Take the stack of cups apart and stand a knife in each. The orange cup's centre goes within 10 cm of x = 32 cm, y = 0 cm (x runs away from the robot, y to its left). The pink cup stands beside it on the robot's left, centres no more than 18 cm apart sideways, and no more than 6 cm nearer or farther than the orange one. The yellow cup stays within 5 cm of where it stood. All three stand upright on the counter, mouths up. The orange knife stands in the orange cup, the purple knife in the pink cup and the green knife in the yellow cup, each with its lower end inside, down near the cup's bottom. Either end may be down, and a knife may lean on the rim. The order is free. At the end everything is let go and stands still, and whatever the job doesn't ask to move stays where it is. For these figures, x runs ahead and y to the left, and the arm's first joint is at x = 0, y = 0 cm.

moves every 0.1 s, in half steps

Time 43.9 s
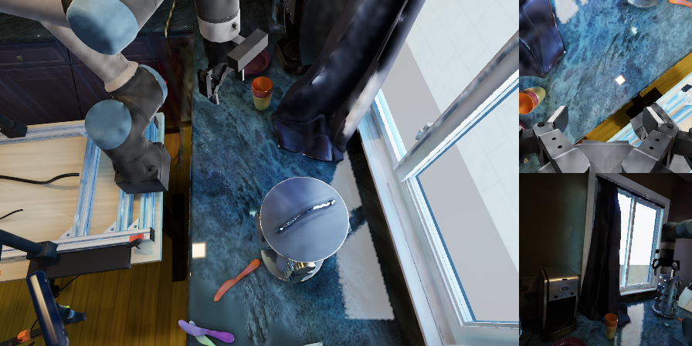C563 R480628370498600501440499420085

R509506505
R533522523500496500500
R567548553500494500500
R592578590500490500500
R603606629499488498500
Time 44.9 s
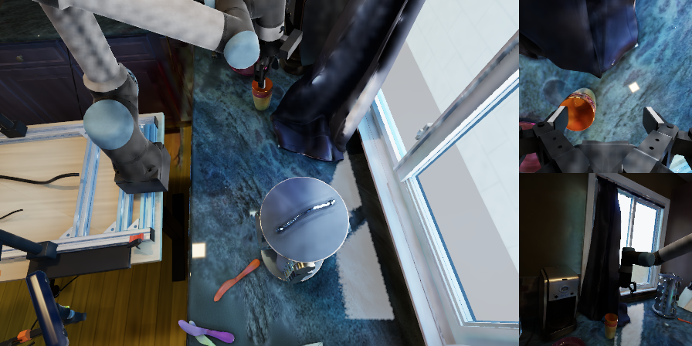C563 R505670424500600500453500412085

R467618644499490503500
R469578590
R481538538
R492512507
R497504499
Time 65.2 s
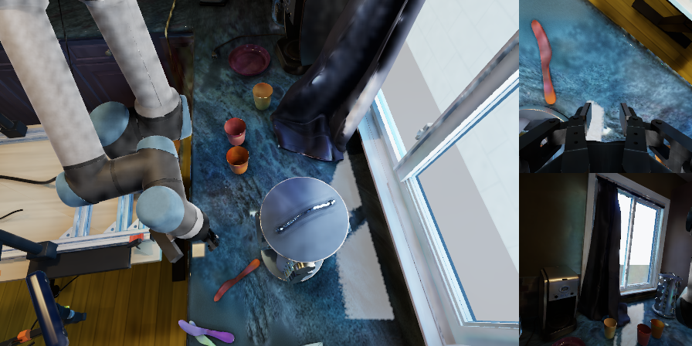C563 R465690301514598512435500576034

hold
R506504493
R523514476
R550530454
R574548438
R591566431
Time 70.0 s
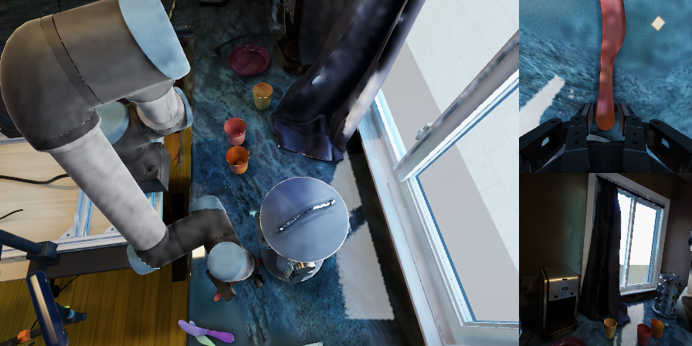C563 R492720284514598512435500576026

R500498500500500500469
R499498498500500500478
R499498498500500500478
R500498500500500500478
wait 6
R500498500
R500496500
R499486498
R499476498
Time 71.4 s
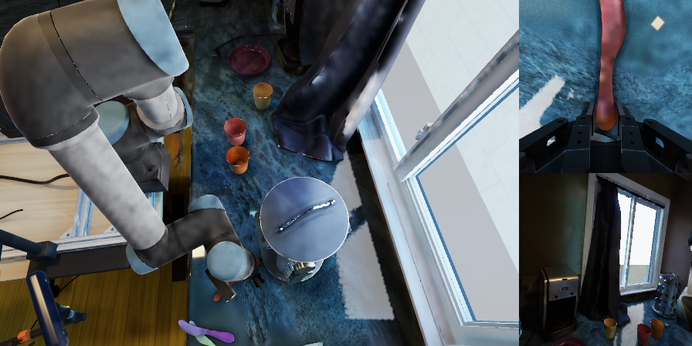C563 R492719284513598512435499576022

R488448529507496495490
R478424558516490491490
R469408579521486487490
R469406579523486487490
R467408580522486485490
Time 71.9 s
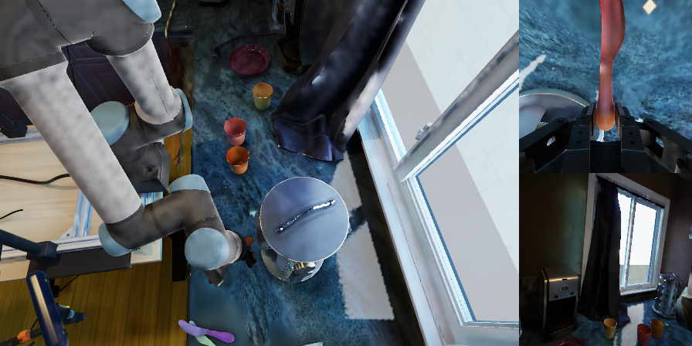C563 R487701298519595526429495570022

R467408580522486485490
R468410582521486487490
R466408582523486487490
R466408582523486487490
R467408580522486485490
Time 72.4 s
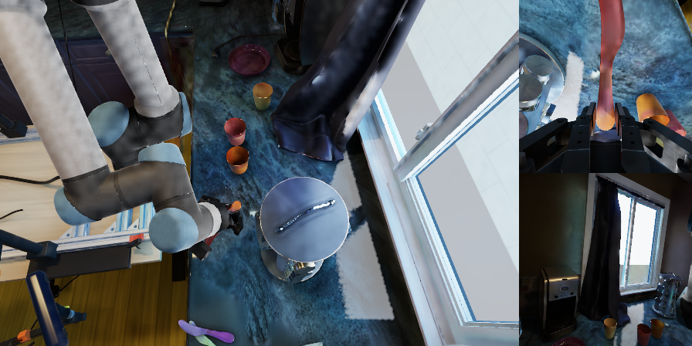C563 R480682315525587543422492562022

R467410580523486487490
R467408580523486487490
R467408580523486487490
R469406579520488485490
R480442547513492490490
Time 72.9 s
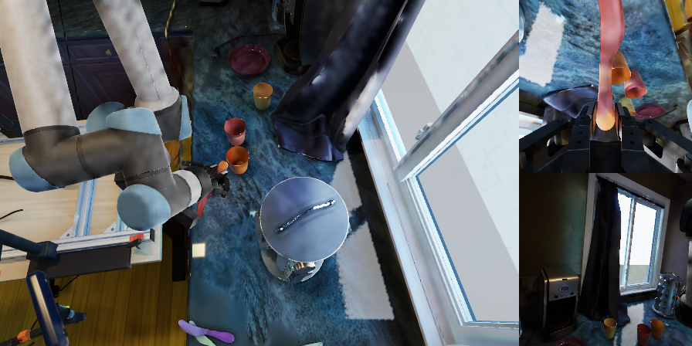C563 R473661334528574561414490551022

R492474518505498496490
hold
hold
hold
hold
R509506518507492495490
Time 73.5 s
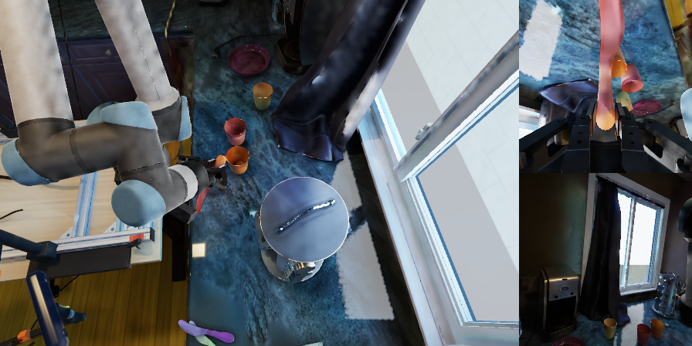C563 R472658336528572563414491549022

R529520572526478483490
R547532643550462469490
R550532695569458462490
R538522707571462463490
R523512680562474471490
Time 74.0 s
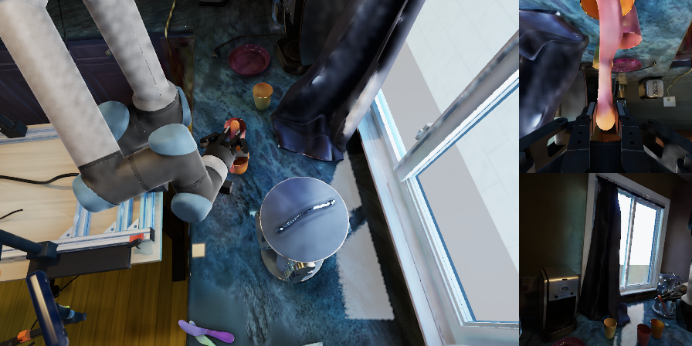C563 R481663370521533592403498522022

R508506622543486483490
R501502556521494494490
R498502516506498500490
hold
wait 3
R499514498
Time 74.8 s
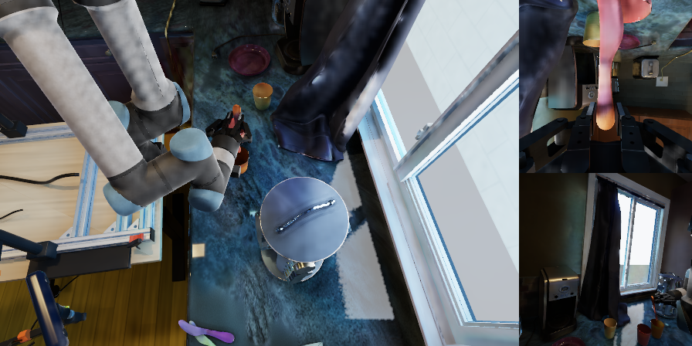C563 R481664381518519596402501518022

R502548488
R500592478
R497618477
R492614486
R493582494
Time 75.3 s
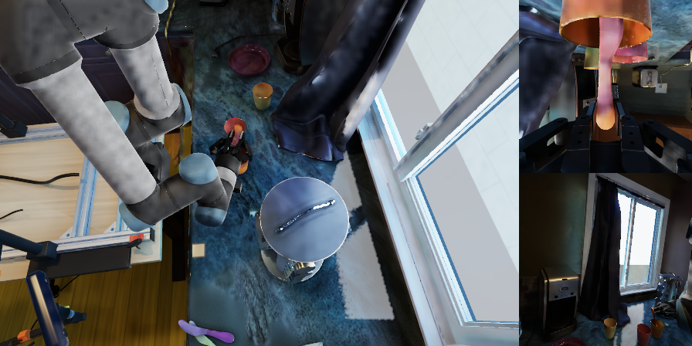C563 R481682378518519596402501518022

R495540498
R497510499
hold
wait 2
R510500492507504508490
R519502484514510518490
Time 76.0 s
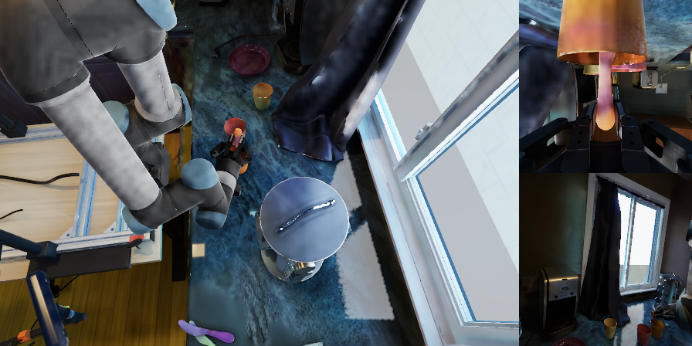C563 R481687377518518597402497519022

R519502484514510518490
R519502484515510520490
R523502482517510521490
R521502483516510519490
R520502481514510518490
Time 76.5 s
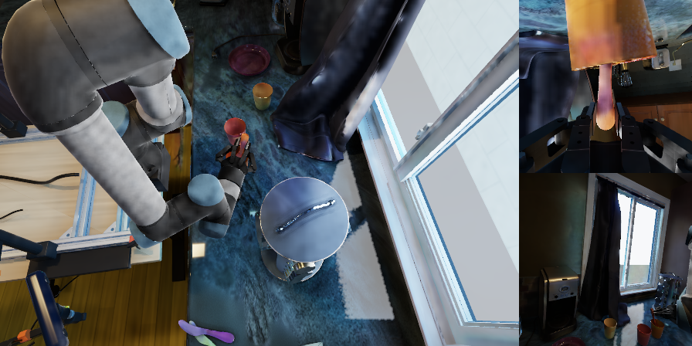C563 R486688374524509597405480525022

R522502480515512520490
R520504481515510520490
R512502491508506510490
R503502497
R502500499500500500526
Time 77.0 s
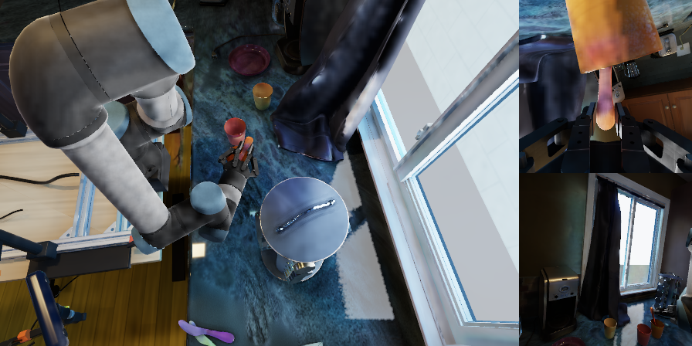C563 R488688371528505596409470528022

R502500499501500502526
R502500499500500500526
R501500497500500500516
hold
hold
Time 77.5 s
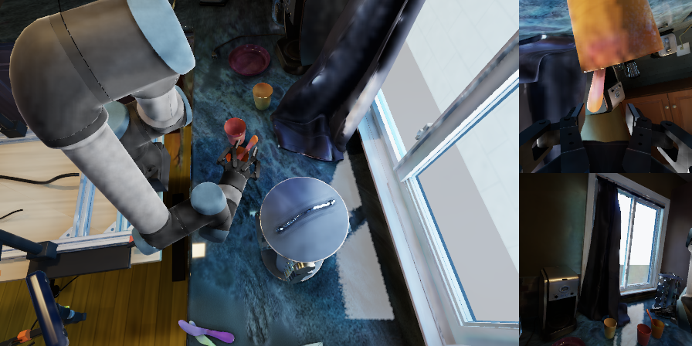C563 R489688371528505596409469528048

hold
hold
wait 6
R495488483
R491476467
R486444454500500500485
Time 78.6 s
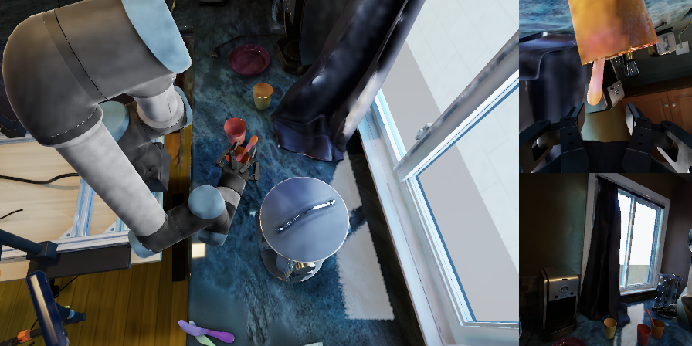C563 R488685367528505596409469528046

R485420452500500500485
R492438469490508508487
R499474486481518518500
R502500499476524525500
R501500497476524525500
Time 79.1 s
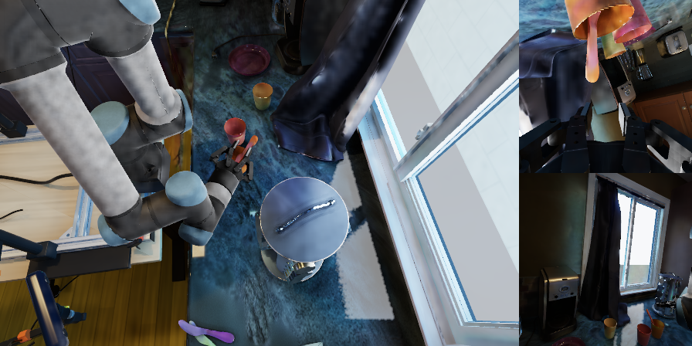C563 R486677363536518592416463540032

R501500497477522524500
R501502497477524524500
R501502497476524525500
R502502499476524525500
R502500499485514517500
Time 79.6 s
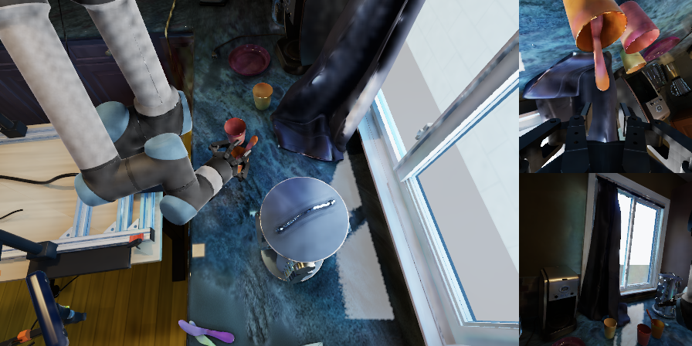C563 R486677362546541579433457561032

R500500500494506507500
hold
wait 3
R501502491498500501500
R500512463493500509500
R501524422486502519500
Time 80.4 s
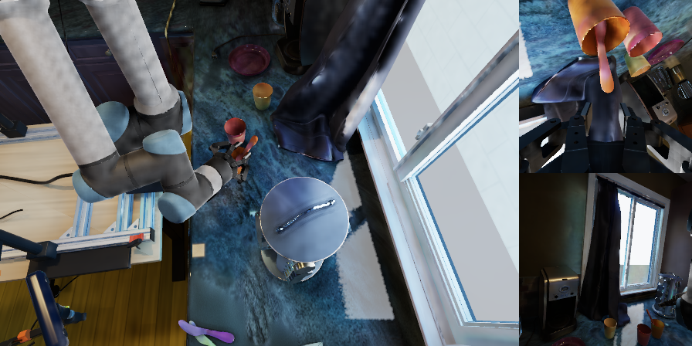C563 R487678358545546577436456563032

R500538375478506530500
R498548333470512538500
R495556293464518545500
R491558262458526547500
R485556241455534548500
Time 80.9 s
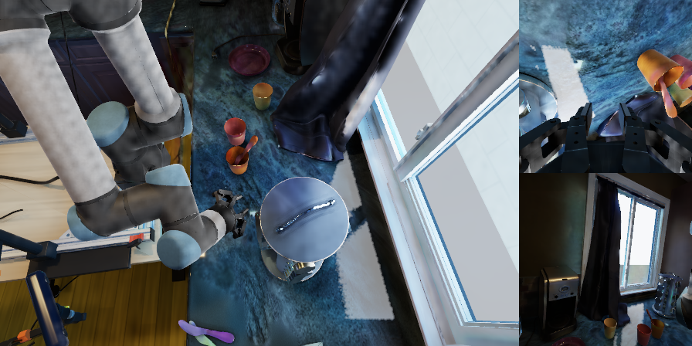C563 R485690316533577555460459582032

R477548229450542548500
R472538227451548543500
R468526237452552536500
R465516262455550529500
R465506301461546522500
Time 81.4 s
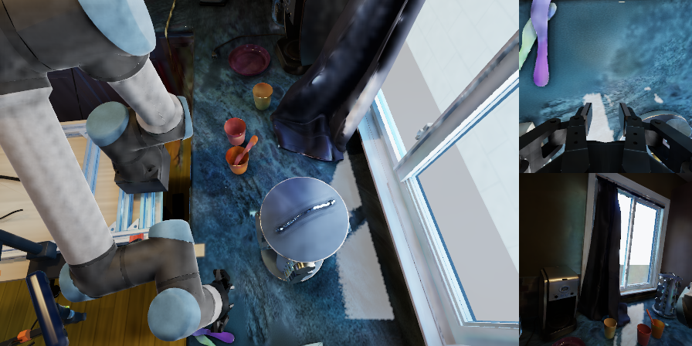C563 R479696257519598512503488599032

R472502350470536516500
R482500406480524510500
R492500458491510504500
R496500489
hold
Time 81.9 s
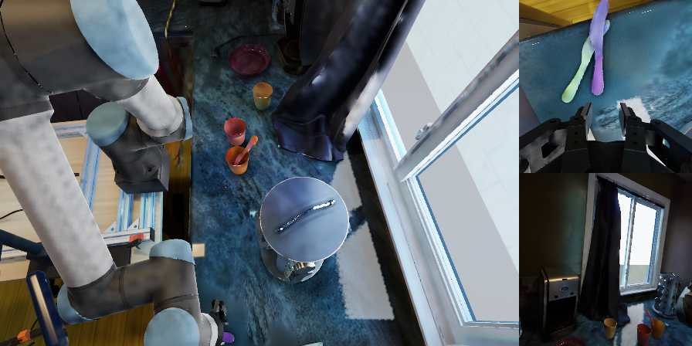C563 R476696242514599498517500599032

hold
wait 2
R500536489503504507500
R503602475505510524500
R503630471506512530500
R504588483504508520500
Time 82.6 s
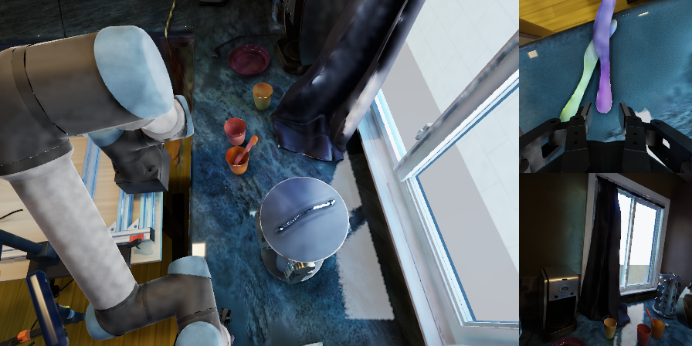C563 R476712238501600500522500597032

R502528495500502506500
hold
hold
hold
hold
R503512501
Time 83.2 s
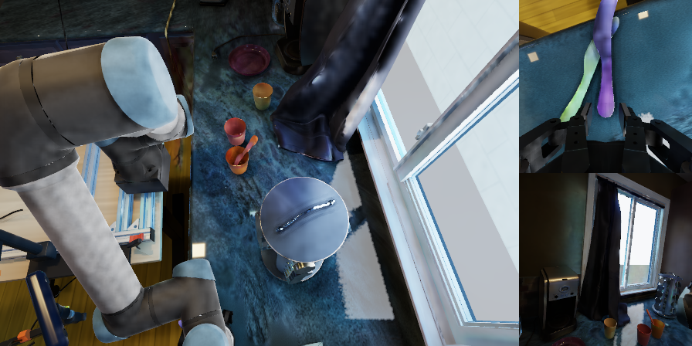C563 R476714237500600500523500597032

R503524501
R503530501
R501528502
R501528502
R501522502
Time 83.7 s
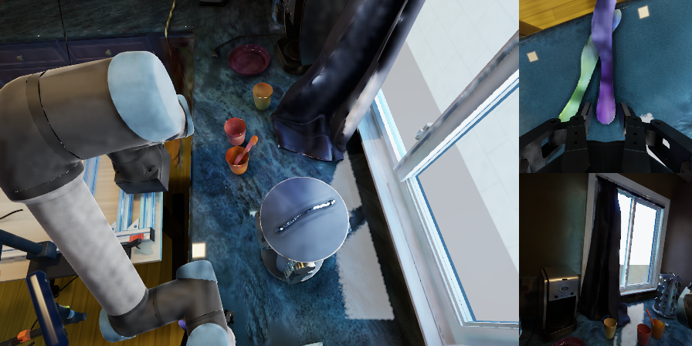C563 R476719237500600500523500597032

R501514502
R501506502
hold
R500502500500500500467
R498502501502500499467
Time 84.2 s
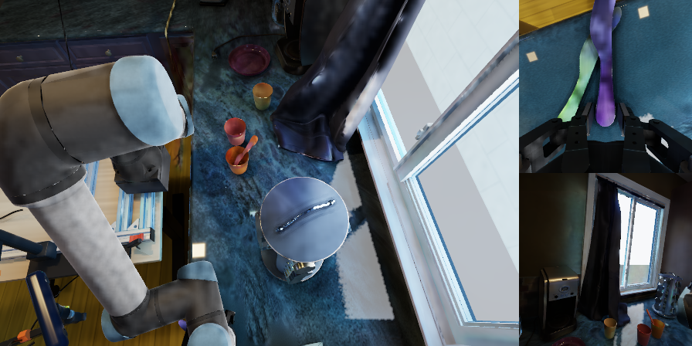C563 R477721237500600500523500597026

R498502501502500499470
R499500503500500500478
R500498500500500500478
R499496503500502500478
R498486501
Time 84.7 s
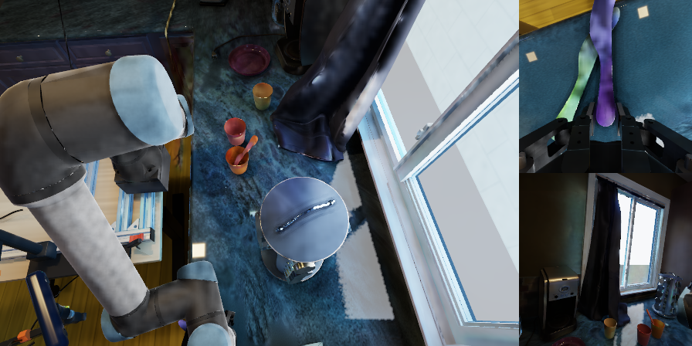C563 R477720238500600500523500597022

R498476501
R500454537492502497490
R499438574484504493490
R500426603478506489490
R500424601478506489490
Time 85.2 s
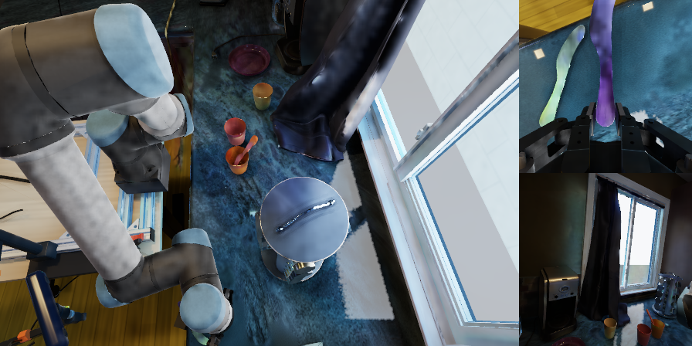C563 R476709251504600491526507596022

R500426603478508489490
R500426603478508489490
R500426603477508490490
R499426604477506490490
R499426604477506490490
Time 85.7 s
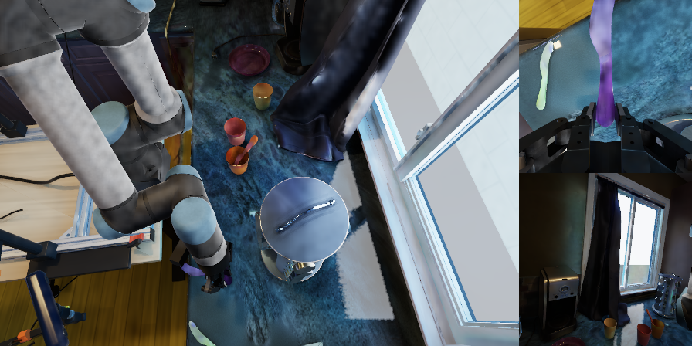C563 R476695272510596475532520593022

R499426604478506489490
R500426603478506489490
R499428604478506489490
R499428604478508489490
R499428604478508489490
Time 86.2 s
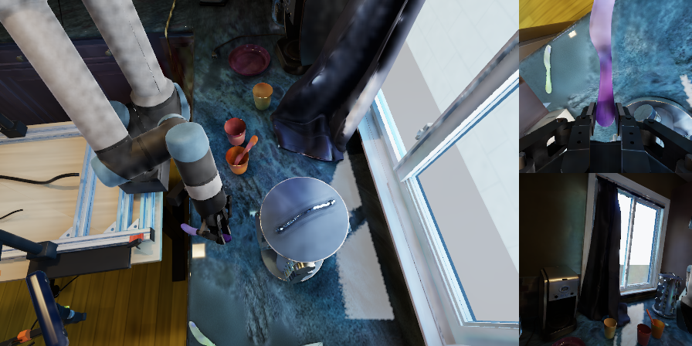C563 R476677298517589457540534586022

R499428604478508489490
R497428607477506490490
R497428607477506490490
R497428607479506491490
R497430605479506491490
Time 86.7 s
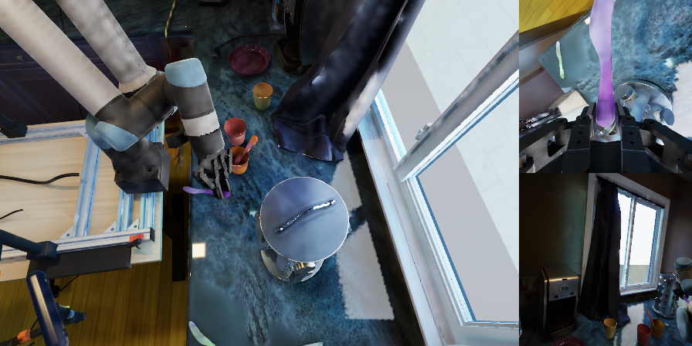C563 R476661322520579442547544576022

R497430605478508489490
R499454567486504493490
R500478528494502496490
hold
hold
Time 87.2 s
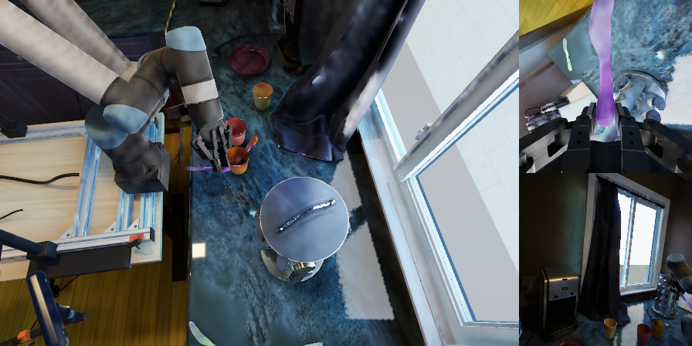C563 R475654333522573435550548572022

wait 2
R503500503
R512502513498500494490
R526504528497502488490
R540508546494502481490
R549512564495502476490
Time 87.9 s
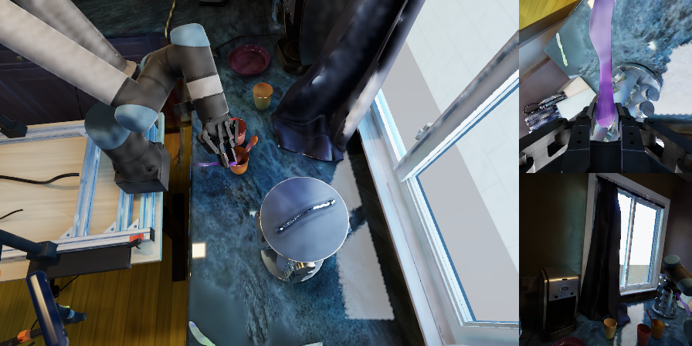C563 R481655338527570433555546570022

R552516581494500470490
R549518597496500463490
R545522611498498458490
R534524622500498457490
R519526628504496455490
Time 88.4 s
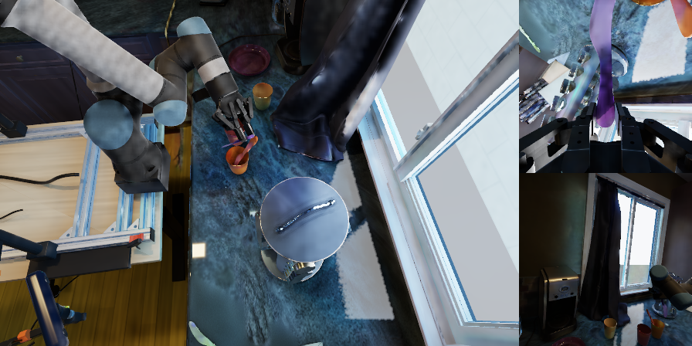C563 R491659362547557433566528570022

R506524627506494457490
R494524619509492458490
R486522605510492461490
R481518587510494466490
R481514566509494475490
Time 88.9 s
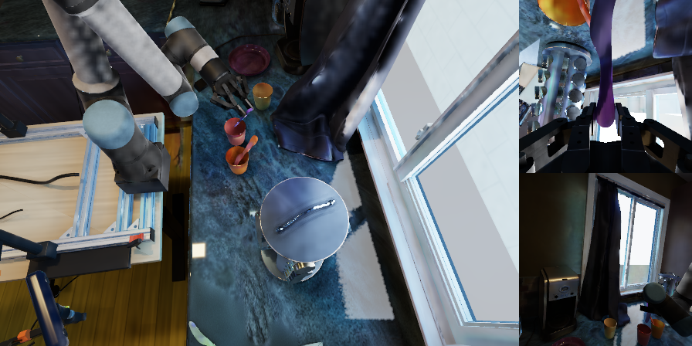C563 R489663385565545439567504574022

R486508540507496484490
R492504518504498494490
R498502505
hold
hold
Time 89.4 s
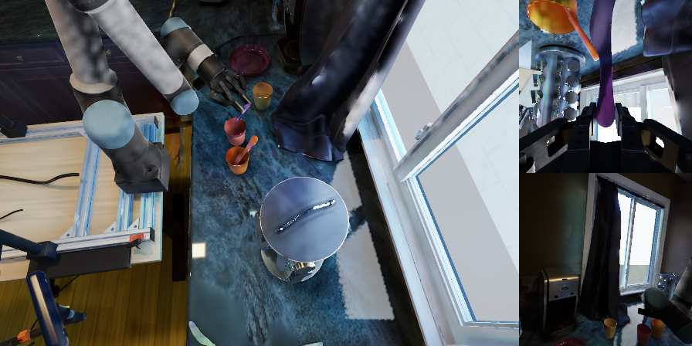C563 R488664390569542441566498575022

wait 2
R499510503
R499538507
R496572512
R493598514
R486606512
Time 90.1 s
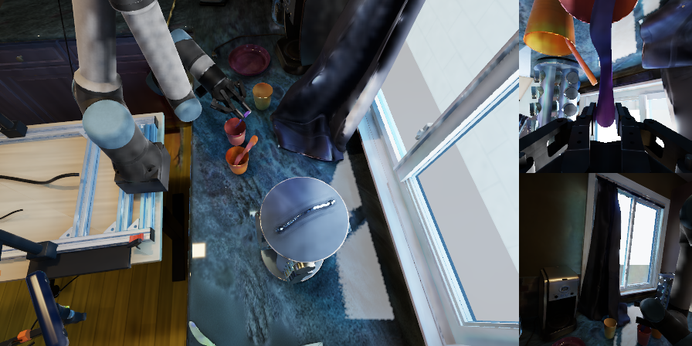C563 R487675392569542441566498575022

R481594507
R484564502
R491530499
R497508499
hold
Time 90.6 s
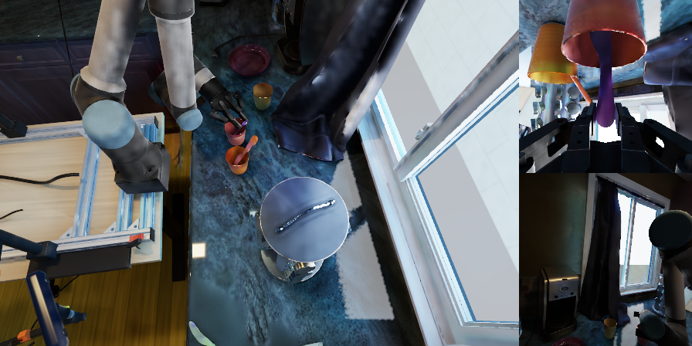C563 R484688392569542441566498575022

hold
hold
R500500500500500500515
R500500500500500500515
R500500500500500500515
R500500500500500500508
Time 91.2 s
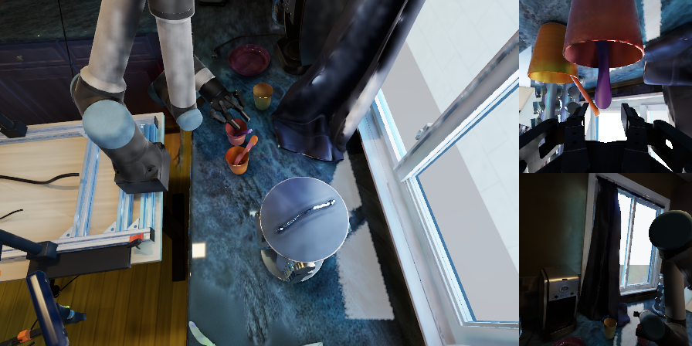C563 R484688392569542441566498575037

hold
hold
hold
hold
hold
hold
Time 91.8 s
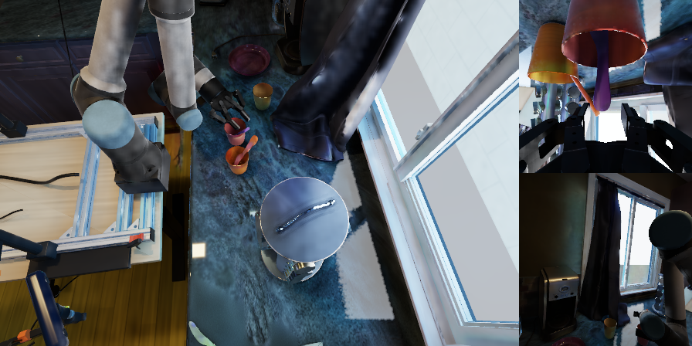C563 R484688392569542441566498575037

hold
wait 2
R491486510
R480472519
R470438527499500498494
R467416526499500498494
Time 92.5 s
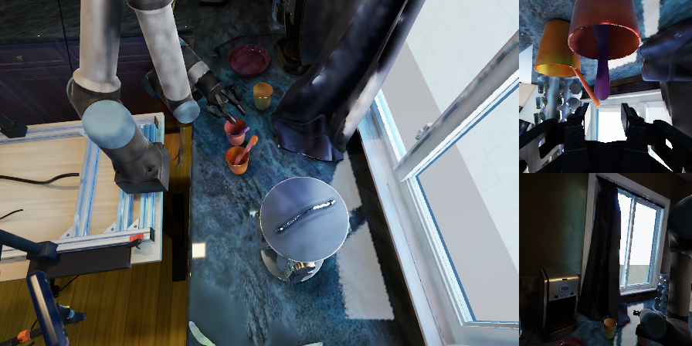C563 R481681396569542441566498575034

R479434517500500500494
R490470508
hold
hold
hold
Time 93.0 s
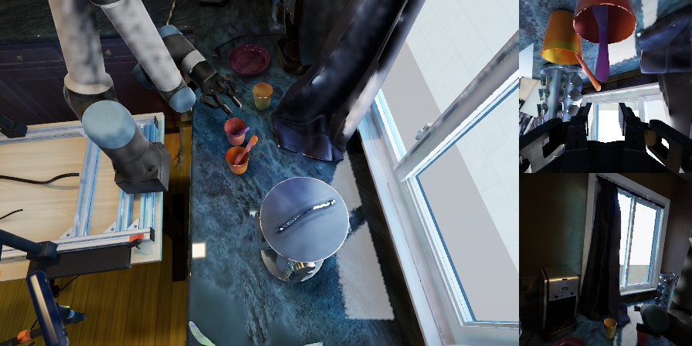C563 R479676397569542441566498575031

hold
R502498495
R507500484500502504500
R513502469497506510500
R520504453496510517500
R522506437494512522500
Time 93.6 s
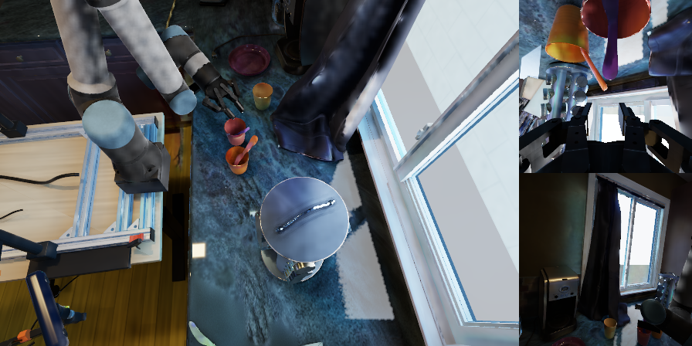C563 R481676393565545438568503573031

R525506423496512527500
R524506409497514531500
R523504396499514535500
R515504386500516537500
R507504379504514537500
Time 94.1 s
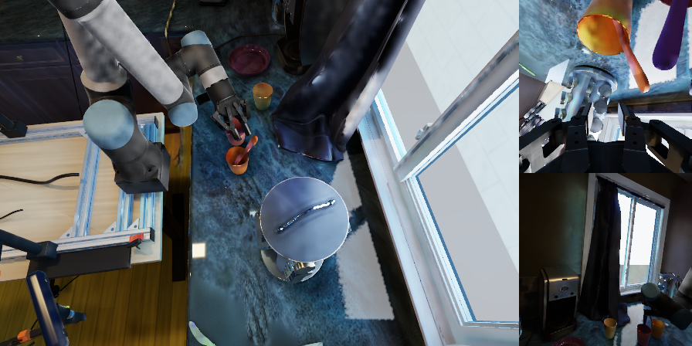C563 R486677369543558431573523564031

R499504373507514538500
R491502370510512537500
R480502370512512536500
R469500370515510533500
R461498376516508530500
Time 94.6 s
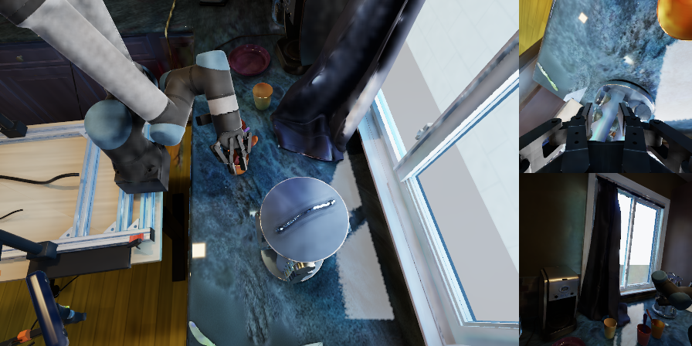C563 R483677340518573434570538561031

R452496381517506526500
R446496388518504523500
R441496396518502519500
R439494406519502514500
R438492415515500511500
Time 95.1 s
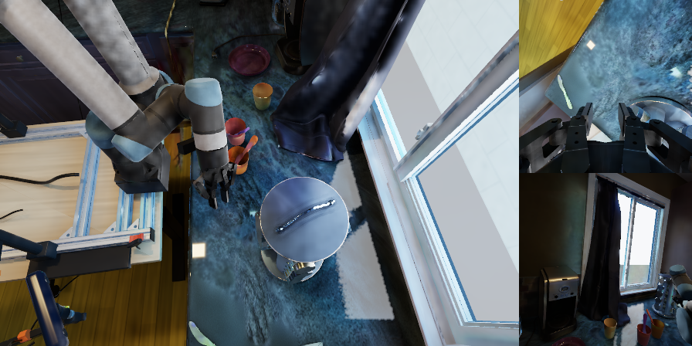C563 R471675316504583444566539564031

R437492424514500507500
R439492434511498506500
R444492445510500504500
R449492454508498503500
R457494461507500501500
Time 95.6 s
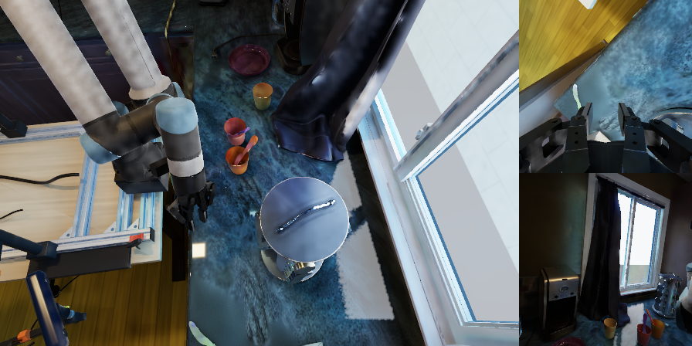C563 R458673302502587451563537568031

R464494469
R474496478
R484498487
R492500497
hold
